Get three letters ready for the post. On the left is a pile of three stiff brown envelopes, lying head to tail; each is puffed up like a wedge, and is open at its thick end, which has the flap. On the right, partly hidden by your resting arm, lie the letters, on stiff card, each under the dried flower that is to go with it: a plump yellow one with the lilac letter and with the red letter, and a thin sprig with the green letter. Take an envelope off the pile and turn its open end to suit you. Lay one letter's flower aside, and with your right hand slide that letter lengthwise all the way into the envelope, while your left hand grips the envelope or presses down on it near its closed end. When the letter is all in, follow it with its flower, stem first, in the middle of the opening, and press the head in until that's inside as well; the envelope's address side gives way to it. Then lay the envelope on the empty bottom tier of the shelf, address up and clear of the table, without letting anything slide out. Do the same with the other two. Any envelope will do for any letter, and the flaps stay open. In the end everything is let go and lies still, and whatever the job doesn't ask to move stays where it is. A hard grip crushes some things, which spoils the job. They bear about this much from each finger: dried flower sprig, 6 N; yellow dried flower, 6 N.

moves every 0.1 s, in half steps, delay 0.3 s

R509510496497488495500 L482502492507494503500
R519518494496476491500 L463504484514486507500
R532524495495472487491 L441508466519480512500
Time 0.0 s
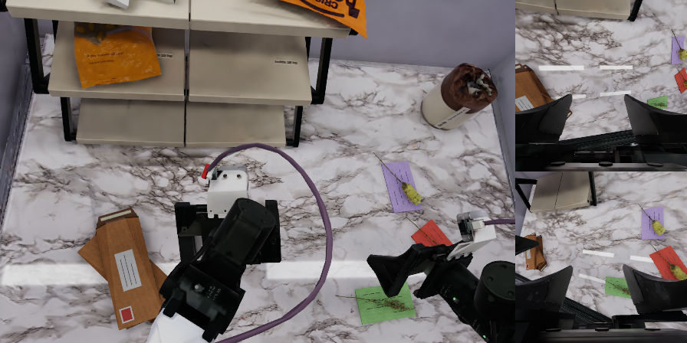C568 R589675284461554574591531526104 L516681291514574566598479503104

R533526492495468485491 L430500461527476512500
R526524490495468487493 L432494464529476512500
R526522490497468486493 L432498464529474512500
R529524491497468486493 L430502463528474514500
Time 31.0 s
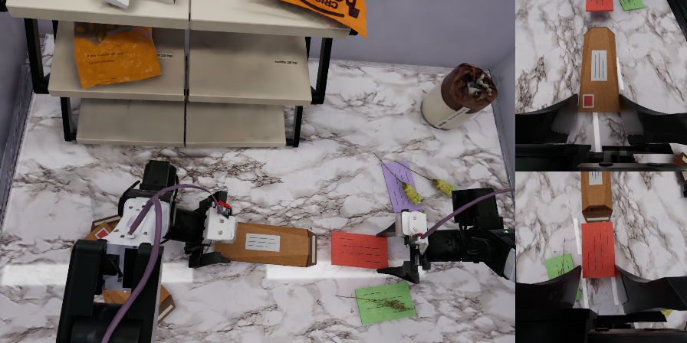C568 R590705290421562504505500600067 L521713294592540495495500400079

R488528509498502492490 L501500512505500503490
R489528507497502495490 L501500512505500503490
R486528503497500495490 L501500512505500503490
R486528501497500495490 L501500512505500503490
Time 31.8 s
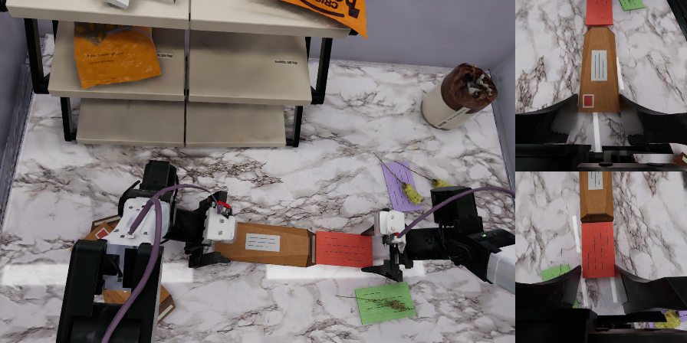C568 R583707290423564503504500600067 L521713294592540495495500400079

R503520505 L501500512505500503490
R503520505 L501500512505500503490
R501520506 L501500512505500503490
R501516504 L501500512505500503490
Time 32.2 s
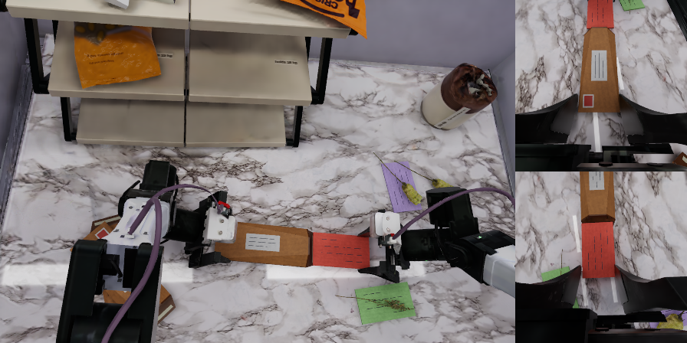C568 R583708289423564503504501600067 L521713294592540495495500400079

R501508504 L501500512505500503490
L501500512505500503490
L501500512505500503490
L501500512505500503490
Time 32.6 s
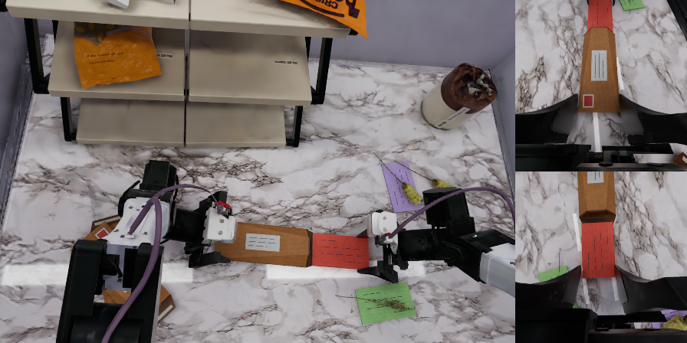C568 R583710289425566502504502600067 L521713294592540495495500400079

L501500512505500503490
L501500512505500503490
R495502503 L501500512505500503490
R489506505 L501500512505500503490
R487508505 L501500512505500503490
R484508504 L501500512505500503490
R484508502 L501500512505500503490
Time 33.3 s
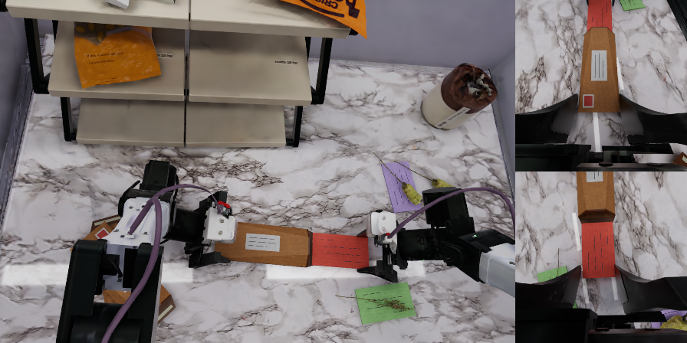C568 R583711290425566502504501600067 L521713294592540495495500400079

R488508501 L501500512505500503490
R486508501 L501500512505500503490
R486508501 L501500512505500503490
R488508501 L501500512505500503490
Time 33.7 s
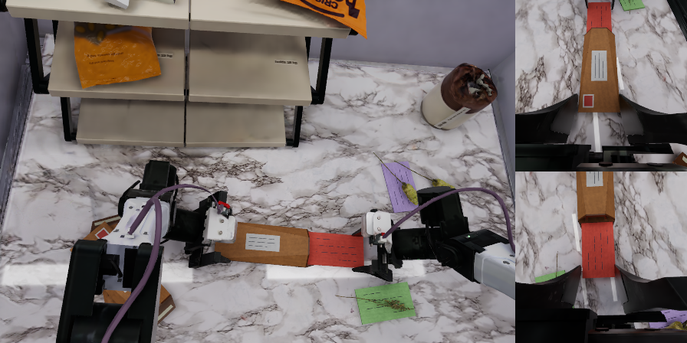C568 R580711290424565502503501600067 L521713294592540495495500400079

R488506501 L501500512505500503490
R488506501 L501500512505500503490
R488506503 L501500512505500503490
R486504503 L501500512505500503490
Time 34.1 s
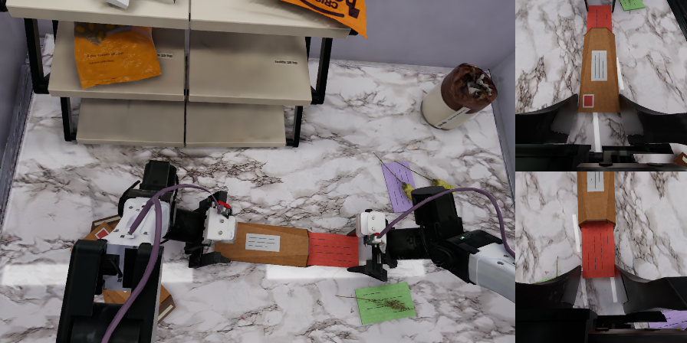C568 R578711290424565502503501600067 L521713294592540495495500400079

R484504504 L501500512505500503490
R487504505 L501500512505500503490
R485504505 L501500512505500503490
R485502507498504498490 L501500512
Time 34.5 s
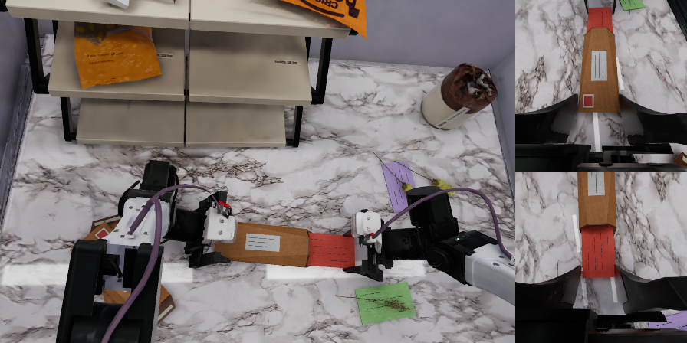C568 R575712290424565502503501600067 L521713294592540495495500400079

R485502507 L501500512505500503490
R485502507 L501500512505500503490
R483500508 L501500512505500503490
R485500507 L501500512505500503490
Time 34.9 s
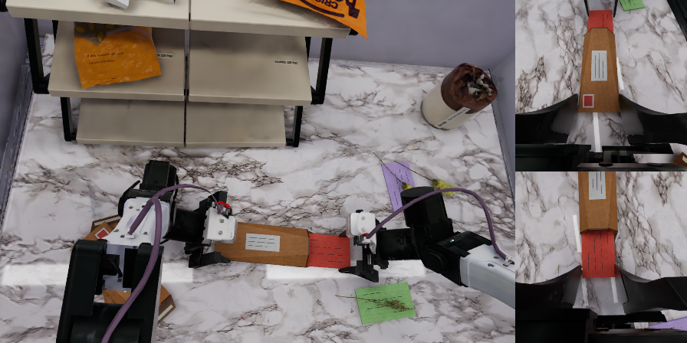C568 R573712290424565502503501600067 L521713294592540495495500400079

R483500508 L501500512505500503490
R483500508 L501500512505500503490
R485500507 L501500512505500503490
R483500508 L501500512505500503490
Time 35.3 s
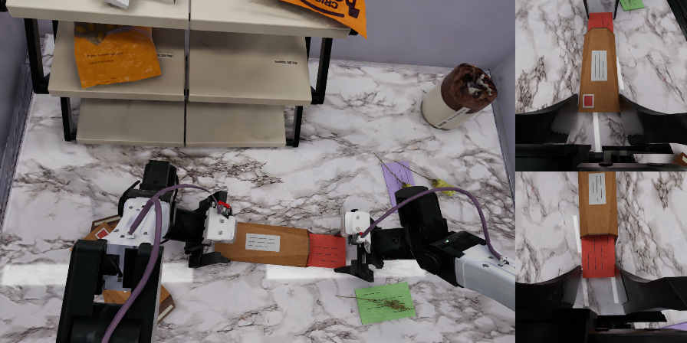C568 R571712290424565502504502600067 L521713294592540495495500400079

R483500508500502500490 L501500512505500503490
R484500510 L501500512505500503490
R483500508 L501500512505500503490
R481500508 L501500512505500503490
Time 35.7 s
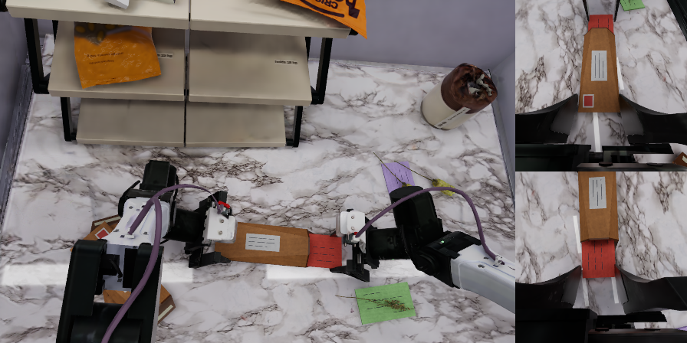C568 R568712290424565502504502600067 L521713294592540495495500400079

R481500508 L501500512505500503490
R481498508 L501500512505500503490
R481498506 L501500512505500503490
R483500506 L501500512505500503490
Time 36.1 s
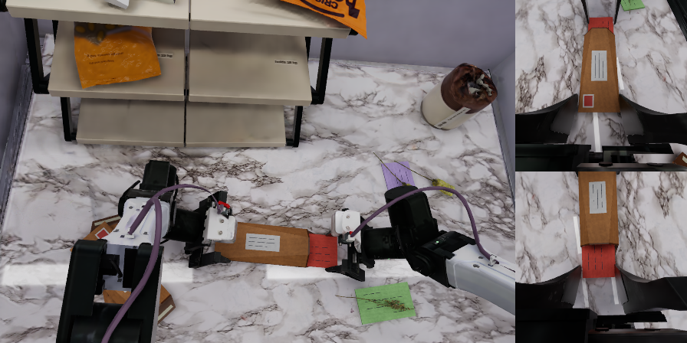C568 R566712290424565502503502600067 L521713294592540495495500400079

R487500507 L501500512505500503490
R493500506 L501500512505500503490
R495500507 L501500512505500503490
R497500507 L501500512505500503490
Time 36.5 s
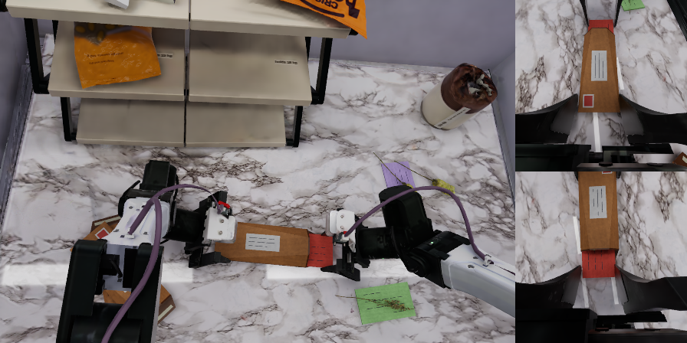C568 R564712290424565502504501600067 L521713294592540495495500400079

R497498507 L501500512505500503490
R497498507 L501500512505500503490
R499500504 L501500512505500503490
L501500512505500503490
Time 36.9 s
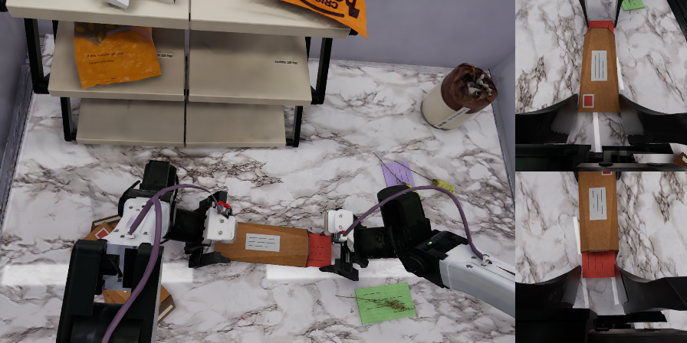C568 R563712290424565502504502600067 L521713294592540495495500400079

L501500512505500503490
L501500512505500503490
R502500502500500500514 L501500512505500503490
R502500502500500500513 L501500512505500503490
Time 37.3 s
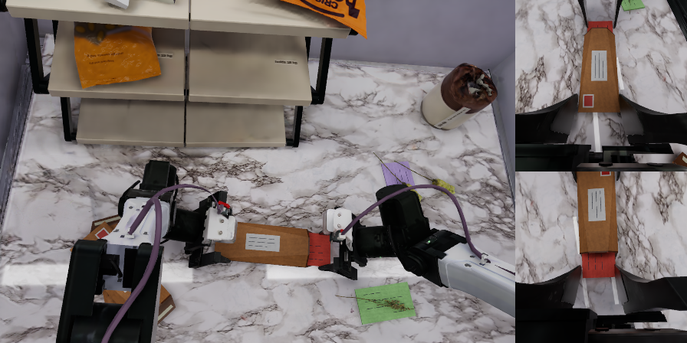C568 R563712291424565502504502600067 L521713294592540495495500400079

R502500500500500500512 L501500512505500503490
L501500512505500503490
L501500512505500503490
R500496500 L501500512505500503490
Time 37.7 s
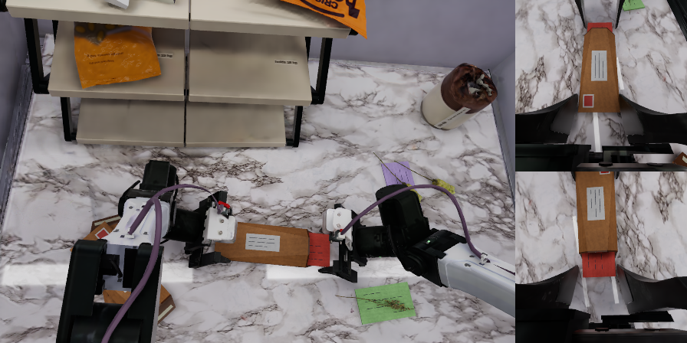C568 R563713291425566502505502600079 L521713294592540495495500400079

R501476496502494508500 L501500512505500503490
R505458493503490512500 L501500512505500503490
R507442496507488523487 L501500512505500503490
R507426505513488532487 L501500512505500503490
R516434507515490540470 L501500512505500503490
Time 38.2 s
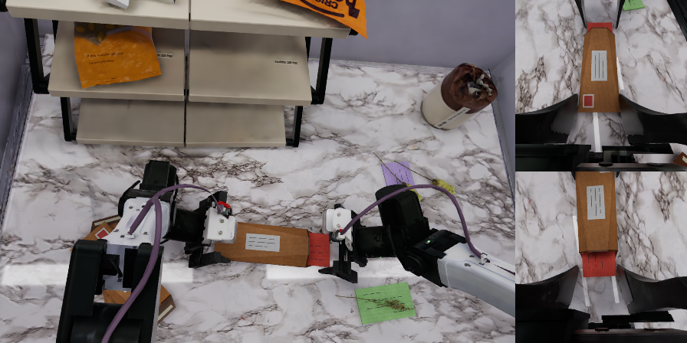C568 R564713290425566501504503600079 L521713294592540495495500400079

R526456496512488542479 L501500512505500503490
R536482486509488541465 L501500512505500503490
R537490483507488541478 L501500512
R526498490510490537470 L501500512505500503490
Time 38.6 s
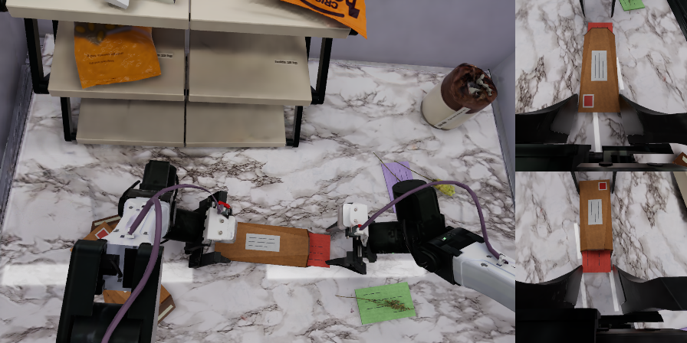C568 R567706292417556503504501600048 L521713294592540495495500400079

R517506494511492532484 L501500512505500503490
R506510492509492523489 L501500512505500503490
R500516490508492517495 L501500512505500503490
R493512489507492513495 L501500512505500503490
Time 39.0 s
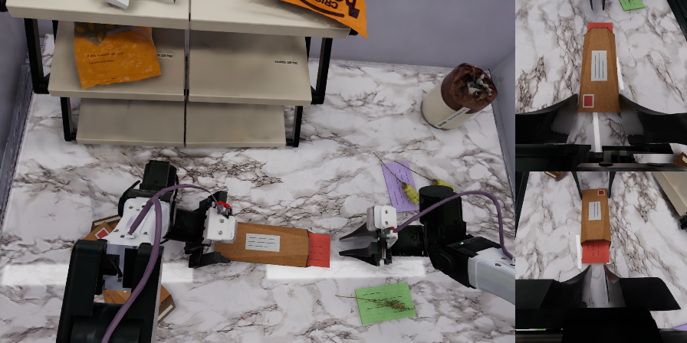C568 R574707293410543504505500600013 L521713294592540495495500400079

R493516489507494511500 L501500512505500503490
R495514487504494507500 L501500512
R496514484502496508495 L501500512505500503490
R496512484499496506495 L501500512505500503490
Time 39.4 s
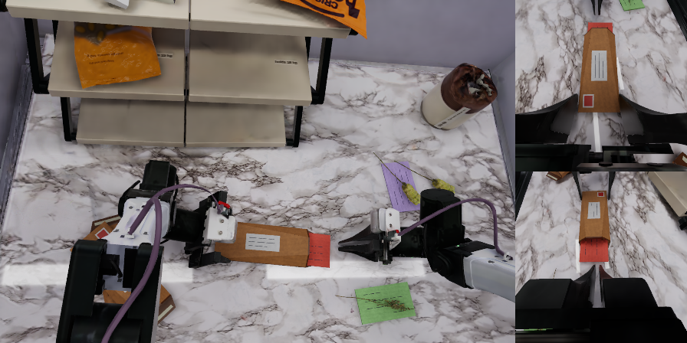C568 R573710293408539504503498600006 L521713294592540495495500400079

R498516482499496506500 L501500512505500503490
R498520480495496505500 L501500512505500503490
R497518478495496505500 L501500512505500503490
R498512480495496505500 L501500512505500503490
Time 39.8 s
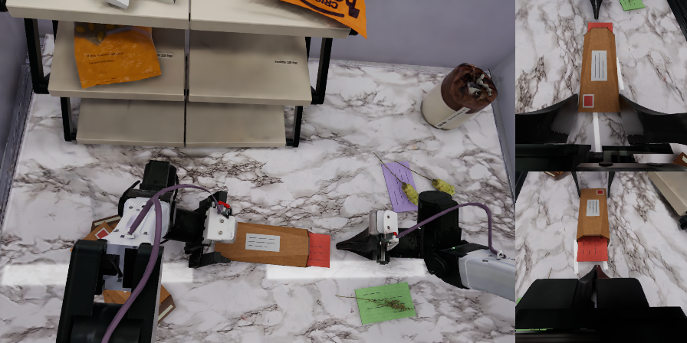C568 R573712293408539505504497600000 L521713294592540495495500400079

R499510478495496503500 L501500512505500503490
R499512478495496503500 L501500512505500503490
R501512477495496503500 L501500512505500503490
R501512477495496503500 L501500512505500503490
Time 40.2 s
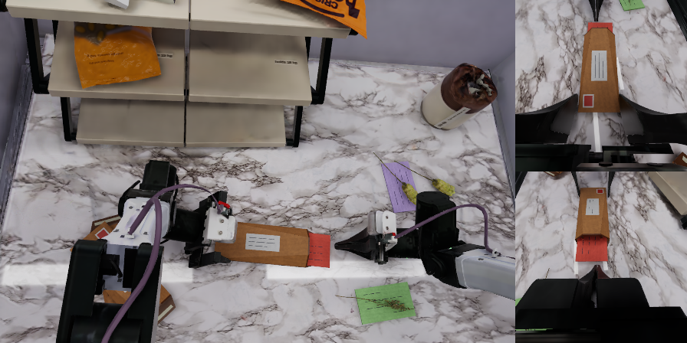C568 R573712293408538504503496600000 L521713294592540495495500400079

R501512477494496501500 L501500512505500503490
R502510481494498499500 L501500512505500503490
R503510485493500497500 L501500512505500503490
R503510487493500497500 L501500512505500503490
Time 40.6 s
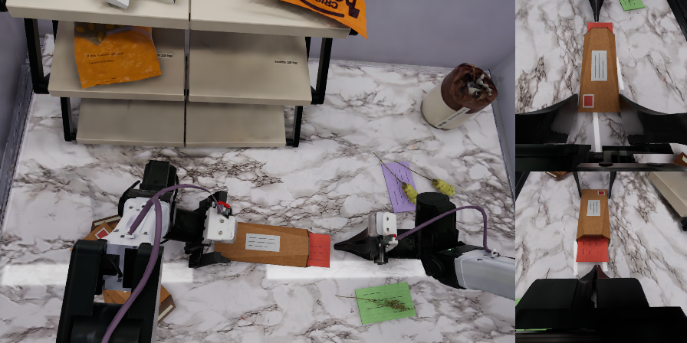C568 R572712293407536503502496600000 L521713294592540495495500400080

R504510491493500497500 L501500512505500503490
R505510493495502497500 L501500512505500503490
R503510493495502497500 L501500512505500503490
R503510495 L501500512505500503490
